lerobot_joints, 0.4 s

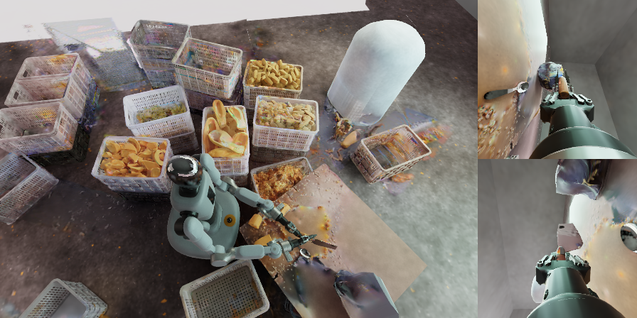R joints -37 76 13 68 107 -16 6, 779 -107 198, 90 43 -6, -3 -8 -100, 29. L joints 44 -91 -6 -74 -104 15 -4, 686 -121 202, 78 -62 3, 3 8 100, 31. Camera 320 -502 1829, -5 49 -87, 99 11 0
{"right_j1.pos": -36.6, "right_j2.pos": 76.0, "right_j3.pos": 12.8, "right_j4.pos": 68.2, "right_j5.pos": 107.1, "right_j6.pos": -16.4, "right_j7.pos": 6.3, "right_grip.pos": 28, "left_j1.pos": 43.7, "left_j2.pos": -90.7, "left_j3.pos": -6.4, "left_j4.pos": -74.4, "left_j5.pos": -103.9, "left_j6.pos": 15.3, "left_j7.pos": -3.9, "left_grip.pos": 30}

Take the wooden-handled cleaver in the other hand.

{"right_j1.pos": -36.5, "right_j2.pos": 75.7, "right_j3.pos": 12.3, "right_j4.pos": 68.3, "right_j5.pos": 107.4, "right_j6.pos": -16.1, "right_j7.pos": 6.2, "right_grip.pos": 0, "left_j1.pos": 43.7, "left_j2.pos": -90.6, "left_j3.pos": -6.3, "left_j4.pos": -73.9, "left_j5.pos": -103.7, "left_j6.pos": 15.5, "left_j7.pos": -2.7, "left_grip.pos": 42}
